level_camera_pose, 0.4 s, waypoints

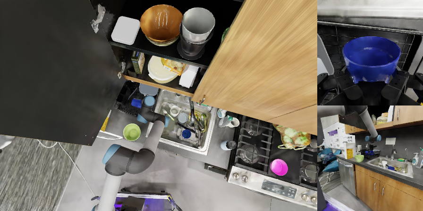R -142 1441 410, -24 96 16, -27 9 -96, 77. Camera 1686, -1 96 27, 100 1 0
R465860352476596516473509404077

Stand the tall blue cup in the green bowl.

R465854353476596517473510404037
